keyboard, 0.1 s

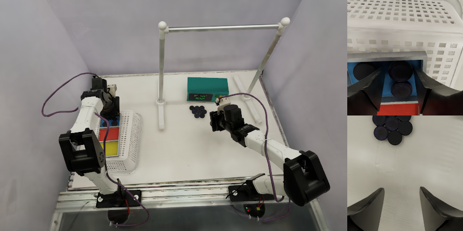R 208 822 458, -26 63 73, 94 0 34, 50. L -317 799 477, -3 93 36, 100 -1 9, 38. Camera 926, -1 86 52, 100 1 0

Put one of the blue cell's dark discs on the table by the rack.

-
